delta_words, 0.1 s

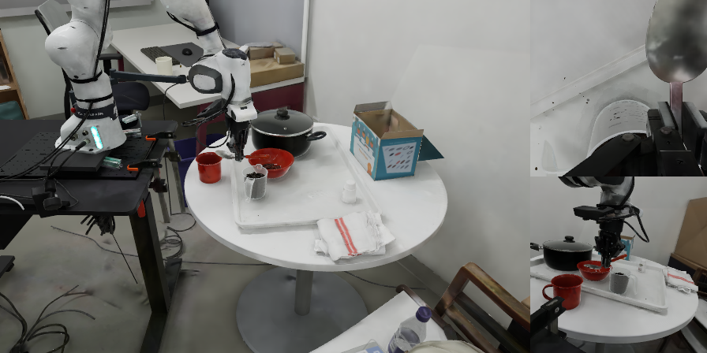R -80 648 1156, 1 100 4, 35 -4 94, 12. Camera 767, 0 53 85, 100 -1 0

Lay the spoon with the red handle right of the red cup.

R left 29 up 8 near 19 tipaway 2 cw 10 tipleft 3 close 12
